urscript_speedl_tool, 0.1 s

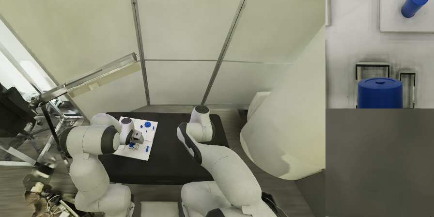R 196 809 458, 0 100 1, 100 0 5, 78. L -255 1041 532, -2 100 -7, 98 1 -18, 32. Camera 1116, 0 75 66, 100 0 0

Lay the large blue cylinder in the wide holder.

speedl(in_tool([0.000, 0.000, 0.000, 0.00, 0.00, 0.00]), a=5) # right
rq_move(0) # right
speedl(in_tool([0.001, -0.018, 0.030, 0.00, 0.00, 0.00]), a=5) # left
rq_move(214) # left
